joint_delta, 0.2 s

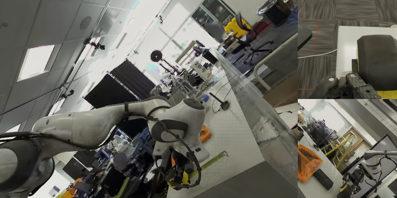R joints 20 23 -30 -117 52 89 23, 461 119 69, -37 75 -55, 88 48 6, 50. Camera 236 -531 408, 54 84 -7, 52 -40 -75

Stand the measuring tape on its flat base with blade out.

R486523503506530483517460
